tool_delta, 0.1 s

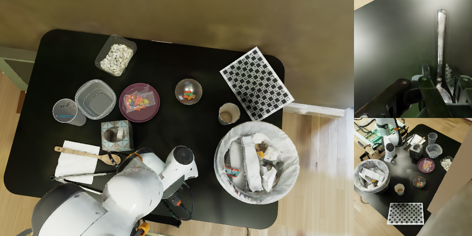R -49 1164 -34, -20 93 -29, -81 1 59, 26. Camera 1188, 0 98 22, 100 0 0

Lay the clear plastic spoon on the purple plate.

R500504509499498500501
